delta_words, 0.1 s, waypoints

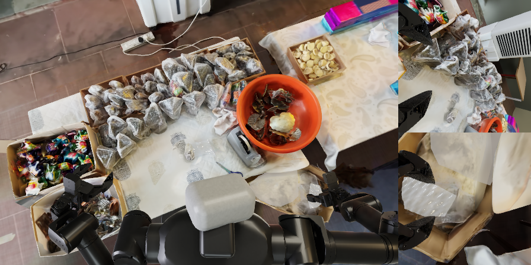R 575 1444 126, -9 96 25, 95 1 30, 68. L -406 1142 206, 30 59 75, 93 2 -38, 92. Camera 1381, -1 96 30, 100 1 0

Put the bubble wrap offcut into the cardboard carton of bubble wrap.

R down 23 away 4 tipaway 0 close 6
